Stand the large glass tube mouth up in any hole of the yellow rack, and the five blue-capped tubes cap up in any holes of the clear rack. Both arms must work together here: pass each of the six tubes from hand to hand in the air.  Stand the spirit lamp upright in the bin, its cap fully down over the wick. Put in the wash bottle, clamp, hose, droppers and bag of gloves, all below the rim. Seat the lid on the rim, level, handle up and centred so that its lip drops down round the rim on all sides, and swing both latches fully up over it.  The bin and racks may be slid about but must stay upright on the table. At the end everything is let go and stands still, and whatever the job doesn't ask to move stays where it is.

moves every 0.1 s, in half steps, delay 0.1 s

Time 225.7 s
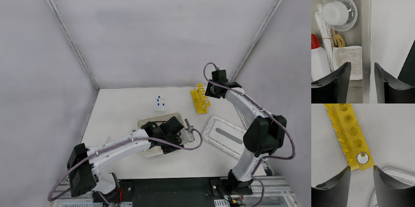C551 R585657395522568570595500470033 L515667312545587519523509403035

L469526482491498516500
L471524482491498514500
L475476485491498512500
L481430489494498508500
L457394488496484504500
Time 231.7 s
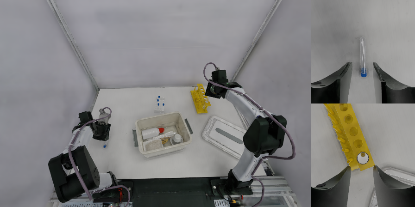C551 R585657395522568570595500470033 L416690336510587548598500480031

L504498500
L504498500
L504498500
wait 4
R474488491510496503500 L500514500
R447478481520494505500 L498532500500498502500
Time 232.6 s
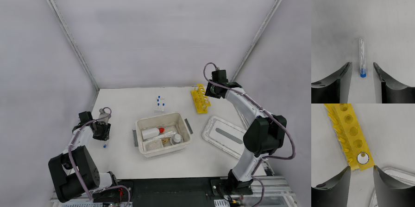C551 R585657395522568570595500470033 L416690336510587549598500479031

R423466472528492508500 L498546502
R437456480528496510500 L496542502
R443440489535500512500 L494532508
R450442491537504512500 L489522509504496502500
R441450481537504512500 L491520510
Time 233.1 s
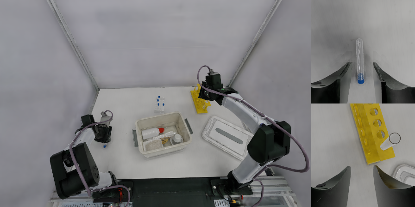C551 R571653390513561578598507479033 L417696335511587548598499480031

R451456487532504510500 L494520506
R447448489533504512500 L494516504
R451446489535506512500 L494514504
R443446481537506514500 L494512504
R453452485531504512500 L496512502
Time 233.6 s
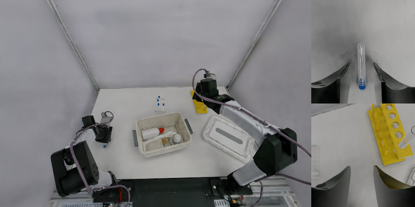C551 R559648386507548587598514484033 L417698336510586549598500480031

R451446487533504514500 L496512500
R453444487535506514500 L496510500
R443446481537506514500 L496510500
R453452483531504514500 L496510500
R453448485533504516500 L496508500
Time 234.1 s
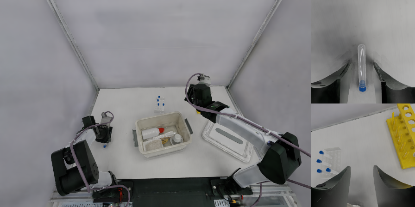C551 R545641381501534594597521492033 L416699336510586550598500480031

R457446486533506516500 L496506498
R447442479537506516500 L496504498
R453450479531504514500 L496502498
R455448479531504514500
R457450484533504514500
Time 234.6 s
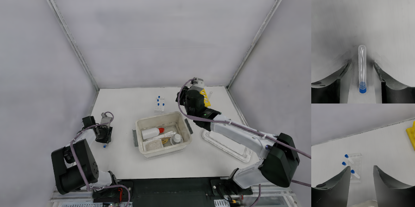C551 R531634377495517598595530500033 L416700336510586550598500481031

R447448479535504512500
R455464481528502510500
R449472483528502508500 L498500500500498502469
R447482487526504507500 L498500500500498502469
R433486482530502506500 L500500500500498502482
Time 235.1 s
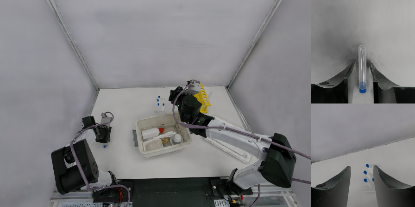C551 R521623372492498600592538508033 L416700336510586550598500481014

R445494483522502503500 L500500500498500502491
R455498485524502505500 L500486498498500502491
R463502488524504507500 L500472498500500502491
R461508488524502507500 L508444502496494494491
R457520484520500503500 L518416507493488488491
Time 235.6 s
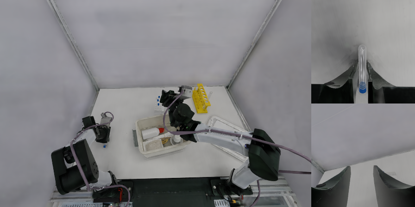C551 R510621369491484598590541515033 L416700336509586550598500482010

R463520486520500501500 L523392517493482482491
R480514491514502501500 L537390524493480480491
R492512498508502500500 L557402519489478475491
R500512500 L569414516486478471491
R502514502 L575420518484476471491
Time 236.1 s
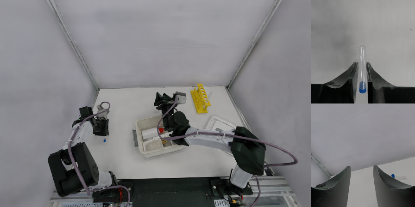C551 R503622366491473596588542521033 L420685340512587547599490493010

R500518502500502494500 L575424522484474471491
R500522502498502492500 L579432524482474471491
R500522504498502492500 L581440525482474471491
R498524504498500494500 L581442525482472471491
R498518504 L581442527484472471491
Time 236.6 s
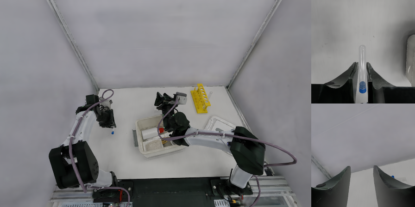C551 R503622366491472596589542520033 L432673347519588543597475508010

R498508502 L582440531484472471491
L584440533486472471491
R500494500 L584442535486474471491
R500494500 L586442533486474471491
R500494500 L588442533486474469491
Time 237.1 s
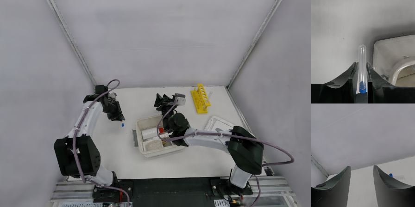C551 R503624366491473596589540520033 L446665354525588540590463525010

R500496500 L590442533486474469491
R500496500 L592442533486474469491
R500496500 L592442533486476469491
R500496500 L590442533486476469491
R498496498 L590442531486476469491
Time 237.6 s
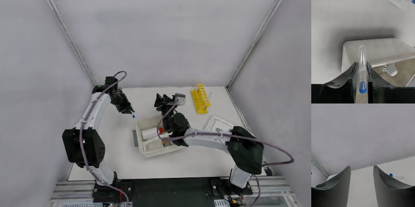C551 R503624366491473596589541520033 L460657363531587538578454541010

R498496498 L590440531486476467491
R498496498 L591440529486476469491
L591438529484476469491
L591438529484476469491
L585440525486478469491
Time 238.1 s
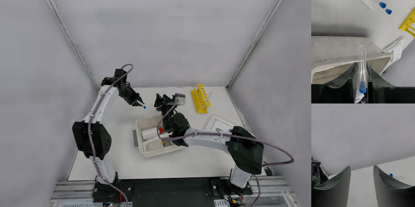C551 R503624366491472596589540520033 L475649372538584538563446556010

L565452512487484475491
L556456505489486479491
L548456505491490481491
L548456507491492483491
L546460505493494484491
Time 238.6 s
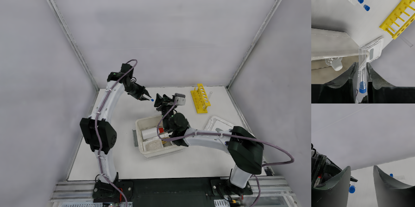C551 R503624366491472596589540520033 L484644376543582538550443565010

L540468498493496486491
L535472492493498488491
L532470494495498490491
L532468496497500490491
L532470494497500490491
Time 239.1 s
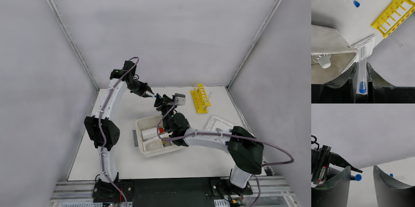C551 R503624366491472596589540520033 L489641379545580539543442570010

L533472492497500490491
L527476489498502492491
L523478487498504494491
L519480487500506494491
L519480489500506494491
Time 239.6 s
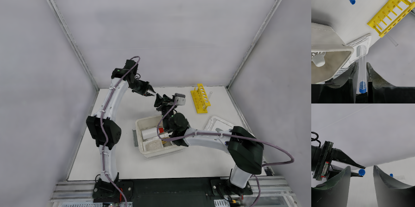C551 R503624366491472596589540520033 L491639380546580538540443572010

L519480489500506494491
L517480489500506496491
L515484489500506496491
L511490491
L504498492
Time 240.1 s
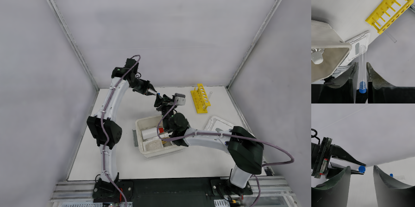C551 R503624366491472596589540520033 L493637379548579538540442571010

hold
hold
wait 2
R495508514498502498500
R489520525498504496500
R482526535
